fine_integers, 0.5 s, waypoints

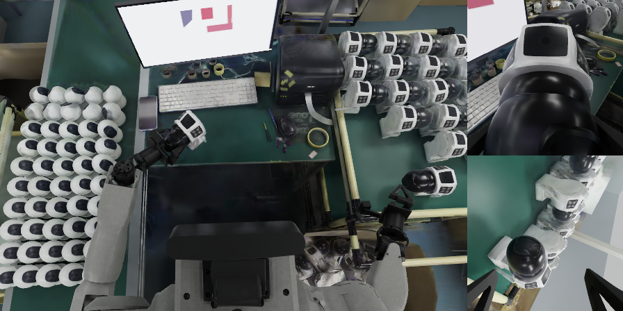R 279 -554 169, 79 -46 -40, 46 3 89, 89. L 506 174 186, 63 -72 -30, -75 -66 0, 75. Camera 140 6 1165, 29 -2 -96, -4 -100 1
27910,-55442,16875,15991,12249,5013,8891,50561,17380,18588,20070,-9035,14696,7547

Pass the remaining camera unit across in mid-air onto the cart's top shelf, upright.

31280,-39773,19423,16328,15892,10353,9000,48420,4615,19515,20888,-8010,15269,3471
